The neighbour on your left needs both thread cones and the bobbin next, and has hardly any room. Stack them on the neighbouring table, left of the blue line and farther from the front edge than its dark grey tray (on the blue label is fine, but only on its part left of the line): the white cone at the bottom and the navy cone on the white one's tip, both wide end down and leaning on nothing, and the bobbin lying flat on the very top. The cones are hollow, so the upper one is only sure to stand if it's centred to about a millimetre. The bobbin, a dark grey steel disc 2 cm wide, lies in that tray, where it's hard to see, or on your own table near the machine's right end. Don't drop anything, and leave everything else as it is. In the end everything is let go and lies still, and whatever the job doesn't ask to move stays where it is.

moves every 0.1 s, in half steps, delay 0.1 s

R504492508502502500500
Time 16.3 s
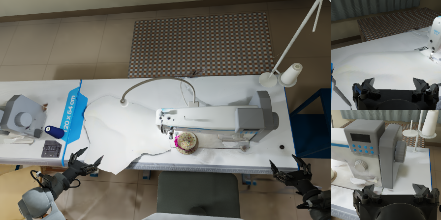C567 R583721276482560578598502521090e589652129 L387722289535558574590502456089e408695164

R507484516504502500500
R514462535510504500495
R522444549516508501495
R531422572522510501492
R536410584524512503494e528550535
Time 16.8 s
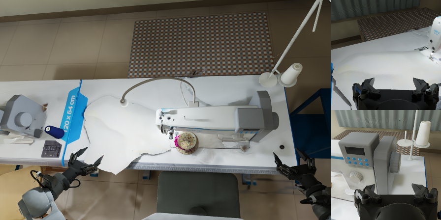C567 R587711285486552584599502516085e592657133 L387722289535558574590502456089e408695164

R541414598522512501492e553554557
R541430602516510501495
R539450614510508500495
R538464622504506498500
R538482632496504498500e631490648
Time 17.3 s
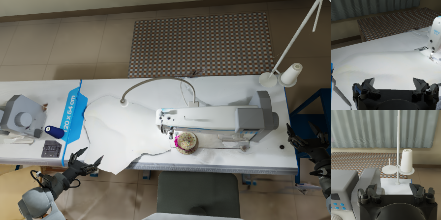C567 R598698310494543590600502505076e607667152 L387722289535558574590502456089e408695164

R540492636490504498500e639446661
R538504636486500493500
R538502634488500493500
R539498614490502496500
R535496596492504494500e560336633
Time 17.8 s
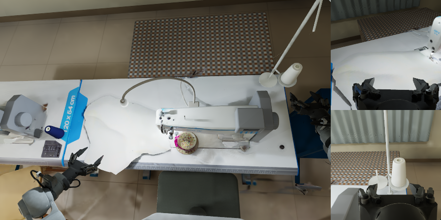C567 R607699341497552585600504501076e631654186 L387722289535558574590502456089e408695164

R527494565494502494500e539330606
R522500539492500490500
R507508516494498494500
R502510504e499460522
R502506498e500480508
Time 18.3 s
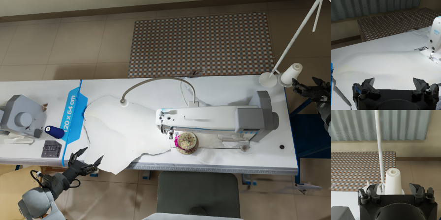C567 R610699350500555584600502500076e637630204 L387722289535558574590502456089e408695164

R502496502
R502492504
hold
hold
hold
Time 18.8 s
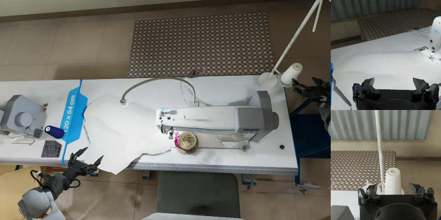C567 R610699350500555584600501500076e637627205 L387722289535558574590502456089e408695164

hold
hold
hold
R500506506
R501512514
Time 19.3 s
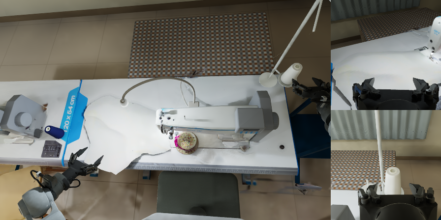C567 R610699351499554584600502499076e637625208 L387722289535558574590502456089e408695164

R503526526
R504536536
R502546544
R502550546
R498548548
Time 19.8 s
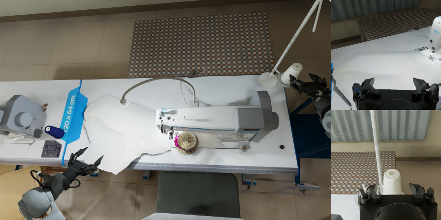C567 R612705360500554584600502499076e633614223 L387722289535558574590502456089e408695164

R498544546
R496536540
R496528532
R495518520
R495510512
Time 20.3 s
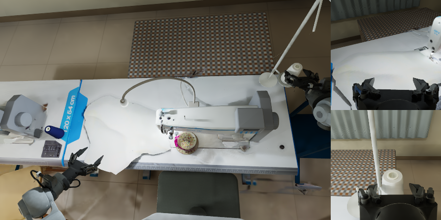C567 R612713369500555584600501500076e629612237 L387722289535558574590502456089e408695164

R498504506500500500460
R498502502500500500460
R498500500500500502468
R498500500500500502486
R498500500500500500490
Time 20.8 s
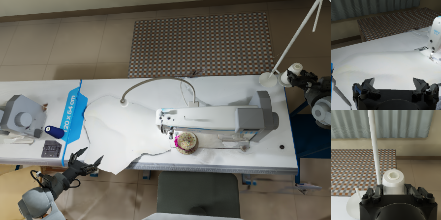C567 R611713370499555584600502500044e628612238 L387722289535558574590502456089e408695164

R500500500500500500490
R500500500500500500490
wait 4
R500492500
R500482500
R500458502 Le483478485
R502440502 Le479474481
R500414504 L500504496
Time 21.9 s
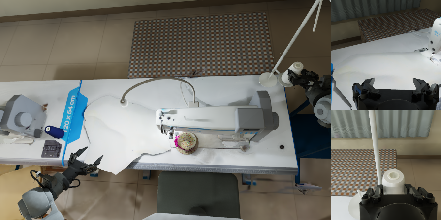C567 R611708369499556583600501500044e629611235 L387722289535558574590502456089e407694163

R498400502
R482396493508496500490
R469402482510492500490e523514429 Le481476485
R446424459510488502490e528536417 Le479472483
R428430451514484505490
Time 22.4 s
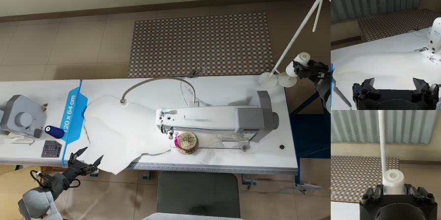C567 R605687365495553585600500505044e633614220 L387722289535558574590502456089e405691161

R407444436514478507490
R397454427516476507490
R389456427518474507490
R385458428518474509490 Le486484491
R385460434520472511490 Le486484491
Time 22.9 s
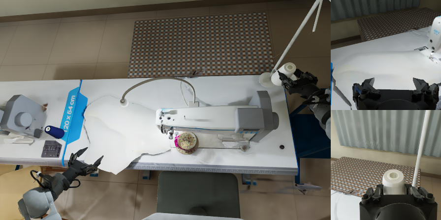C567 R581678347476543587596499528044e637636200 L387722289535558574590502456089e403689160

R383464436520468507490
R381484438516464503490e492524468
R377492442514460499490e501492488
R377502444512456495490
R374500446514456497490
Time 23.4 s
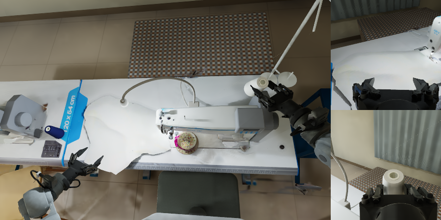C567 R551672333447529579582493558044e635646194 L387722289535558574590502456089e402688159

R374502446514456495490 Le490486494
R372504446514454493490 Le488484493
R373506444512456493490
R379520442509460488490
R377536434501464488490
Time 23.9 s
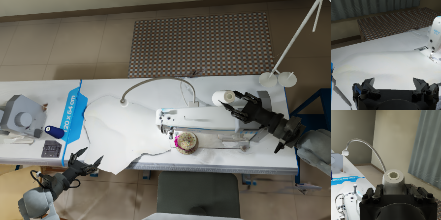C567 R521670321422521559556482581044e635621212 L387722289535558574590502456089e401686158

R375534430494470492490
R379536426488480493490 L508496500500504500500
R382538420482486495490e459470598 L516494499500508500500e484482495
R382542414478488497490e453480602 L534488496502516498500e478478495
R384540414478490497490 L546486492502522498500
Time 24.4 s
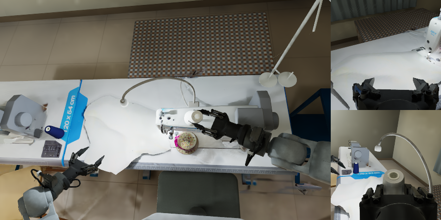C567 R493678305416529545543488589044e625605239 L390721289539557572587502451089e398684159

R386546420478490495490 L569478487502532496495
R382550422480488493490 L583472486504540494495
R381558438482486489490 L595468486504546494494
R378562446485482485490e386520619 L601466487504548494500e439460527
R383566470491480484490e383524605 L599466487506546494500e434454531
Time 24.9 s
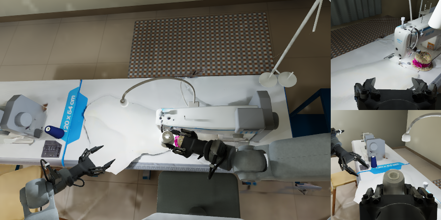C567 R466690291416543533536500593044e604604266 L412713287565552555564501423083e390679162

R385566482493480484490 L591474482502544496500
R402560489495482484490 L573478485502536496500
R414548488495484488490 L561478491504528498500
R442534493496490492490 L540486494502518498500e461458522
R462522496498494494490 L528490495500514498500e461450516
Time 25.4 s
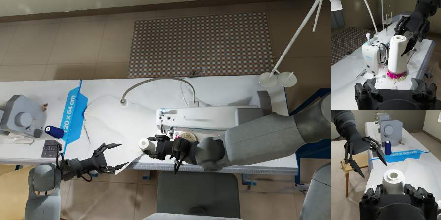C567 R446703289418554520525502597044e583608282 L428708284579549537541502409083e379673170

R482510497e490518510 L510502494498506500500
R492502500e502516504
hold
hold
hold
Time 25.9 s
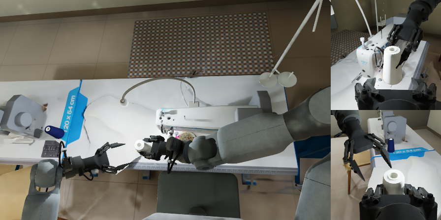C567 R443705289419556518523502597044e579611284 L431707284581549534537502407083e375668172

L508504504
L518510507
L537520514
L551528518e481490525
L557530519e480492531
L557530517
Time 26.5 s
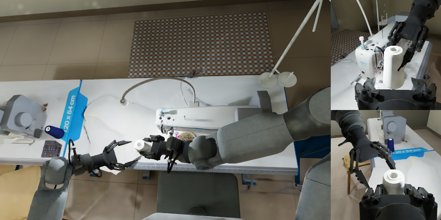C567 R443705289419556518523502597044e579611284 L439713288581548534538502408083e373667175

L545526514
L538520510
L524512507
L514506505
L504502502500500500460
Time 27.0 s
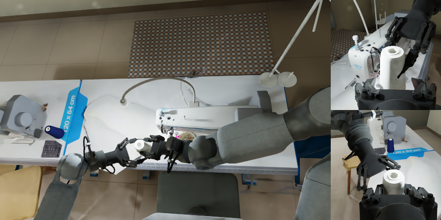C567 R443705289419555518523502597044e579611284 L447717290581548534538501407083e371668180

L500502502500500502460
L500500502500500502467
L502500500500500500484
L500500498500500500484
L500500498500500500484
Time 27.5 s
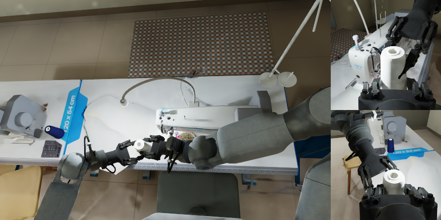C567 R443705289419555518523502597043e579611284 L447717291581549534538502408057e370668181

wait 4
R500500500500500500524
R500500500500500500524
R500500500500500500520
R500502500500500500506
R508496498e516510497 L490500504500498500490
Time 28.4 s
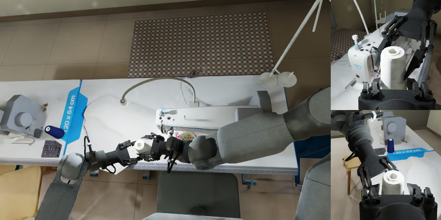C567 R443704289419555518523502597066e580610284 L447718290580549534538502407057e371668179

R514492495e526508491 L480500503500494500490
R533480490 L452504506500486500490
R545472484 L430508507500480500490
R567472485 L399512511500470502490
R583478484500504500500 L383512512500464502490
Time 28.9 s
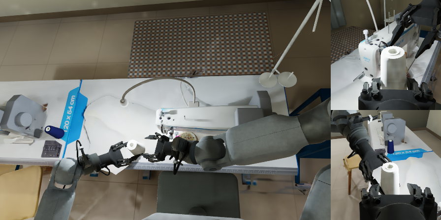C567 R451699287418555518522501597066e590610278 L434719291575549544550502413057e375669173

R601502487500510502494 L373514518500460502490
R607520485500512504494 L373516524500460500490
R619550488500516502489 L376522536500456500490
R621564490500518504492e602556419 L382526544500454502490e533534488
R625576486496518504489e601564407 L393528557500452502490e532546504
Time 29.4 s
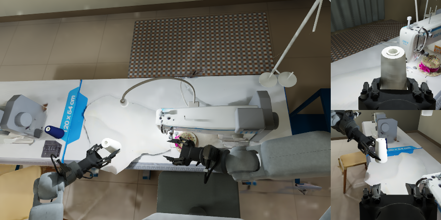C567 R473703285419552526530499595058e609611265 L407723297557549566575502434057e383673164

R625580486496520506492 L399528569500450500490
R623576490496524504490 L404530574500450500490
R621580490496528502493 L406532576500450500490
R612570493496536500493 L408532576500450500490
R608568493494540498500e542546410 L408532576500452500490
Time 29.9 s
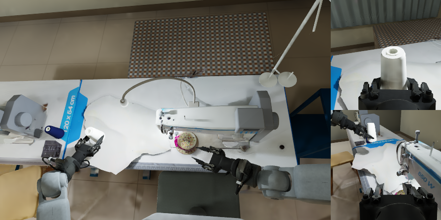C567 R505722283425549544550499587043e628624242 L379732315518551584598502478057e391687171

R594556492494546498500e531546427 L408532576502452500490
R592552494492552498500 L406532576502450502490
R581550486492552498500 L410532576500450500490e522554581
R577548488492552496500 L410530578500450500490e520548593
R569550481490548496500 L410532576500452500490
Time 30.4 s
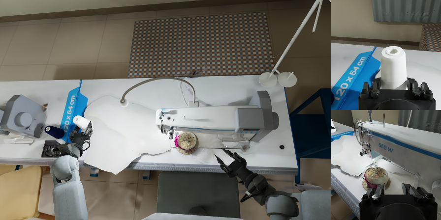C567 R529734285454553571583499555041e632636233 L356740333478550584597504523057e398701189

R567548483492548498500 L412534574500452500490
R571548487492546498500 L411534570500456500490
R575550488490542498500 L413532566500460500490e513514613
R586544496488538499500e509520470 L411534556500466500490e499498602
R596540503486534499500e521496447 L416534550500472500490
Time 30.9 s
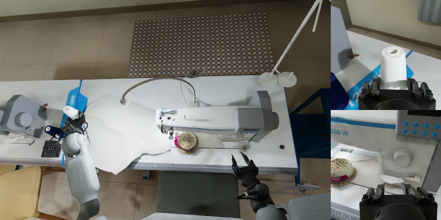C567 R547743284484558580598499521041e630646237 L337747348451550572584504554057e403708213

R616534512486532499500 L414534540500474500490
R621530514486530501500 L416534538498476500490
R629524520488530501500 L416534536498476500490
R631522522488528501500 L418532534498478500490
R629522522488528501500 L433530527498482500490
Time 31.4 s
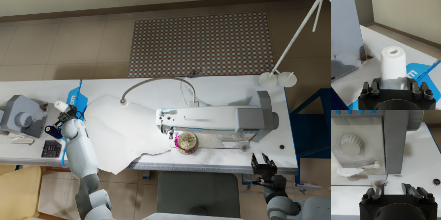C567 R576754286504570571600502493041e635639220 L315756360436550559569503572057e403703238

R629520524490528502500 L443526519498484500490
R607518521490522502500 L461520512498488500490
R591514516492520502500 L474512507498492500490
R561506513496514500500 L484504501
R540504508498508500500 L490498500
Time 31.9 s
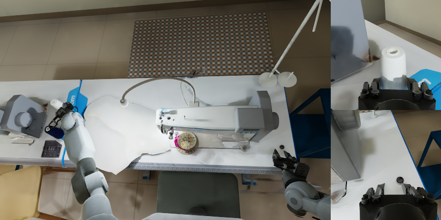C567 R599758290515576563597502475041e637634208 L308760363432550553563504578057e401696251

R516504503 L494496498
R506502502 L494494500
L494494500
L494496498
L496496500
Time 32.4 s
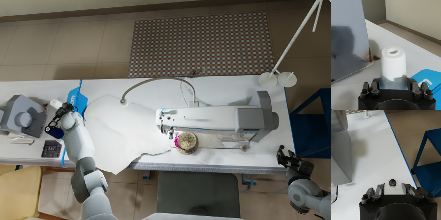C567 R603759290516576562596502473041e637633206 L307760363432550553563504578057e401695252

hold
hold
L500504498
L500508496
L502512496
L504512496
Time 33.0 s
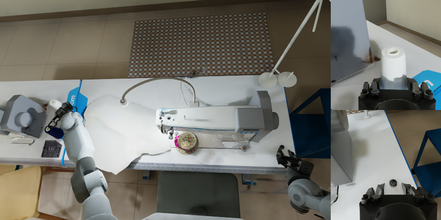C567 R602759290516576562596502473041e637633206 L306760363431550552562504578057e401695252

L504514498
L504514500
L506512500
L506508502
L504510504
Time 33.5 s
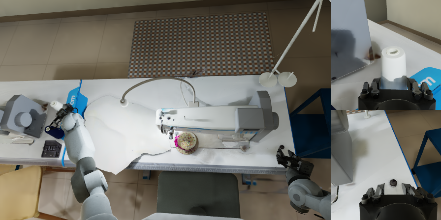C567 R602759290516576562596502473041e637633206 L306762362431550552562504578057e401695252

L504510502
L504510502
L504512502
L504512500
L500500500500500500490
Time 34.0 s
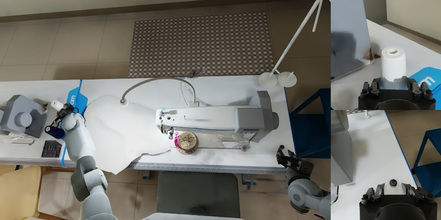C567 R602759290516576562596502473041e637633206 L306763363431549553562504578057e401694253

hold
hold
hold
L500504500500500500524
L500502500500500500524
L502502500500500500520
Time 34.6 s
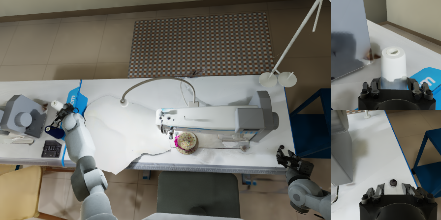C567 R602759290516576562596502473041e637633206 L306763363430549553562504578075e401694253

L502502500500500500505
hold
L500504498
hold
hold
hold
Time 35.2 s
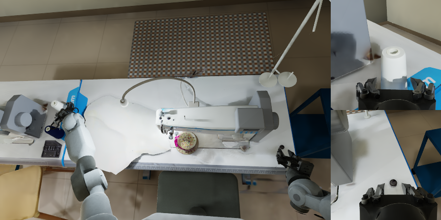C567 R602759290516576562596502473041e637634207 L306763363430549553562504578079e401694253

hold
R502504502
R504508506
R504508508
R504510506
R502510506
R504512506
